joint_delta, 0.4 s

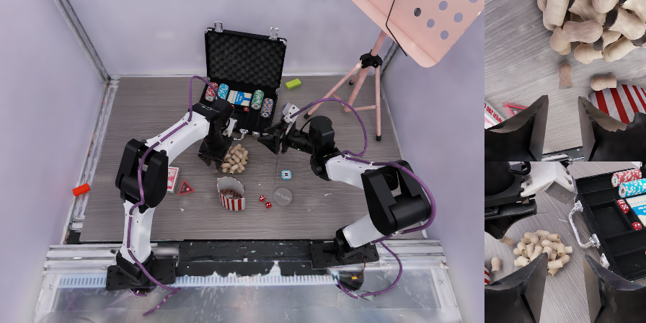R joints 14 86 34 41 -40 -6, 357 -101 165, 56 82 -14, 82 -57 -1, 38. L joints -35 122 99 -60 0 -7, 325 67 66, 9 -8 -99, -47 -88 3, 33. Camera -154 18 955, 47 -4 -88, -10 -99 0

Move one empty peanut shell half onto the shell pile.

R500500500500500500499 L493507507487483478499
